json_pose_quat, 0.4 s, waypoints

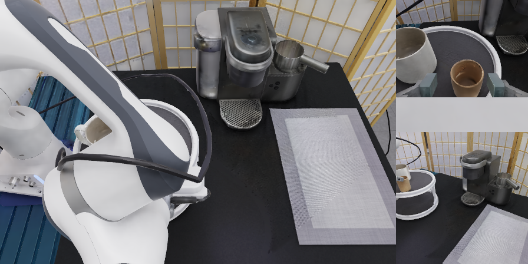R 336 -140 258, 2 83 -56, 100 -3 -2, 72. Camera 408 -444 785, 3 58 -81, 100 -5 0
{"arm": {"position": [0.336, -0.140, 0.258], "rotation": [0.330, -0.638, -0.611, -0.331], "gripper": 0.072}}

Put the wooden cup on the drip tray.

{"arm": {"position": [0.346, -0.123, 0.236], "rotation": [0.329, -0.634, -0.611, -0.340], "gripper": 0.074}}
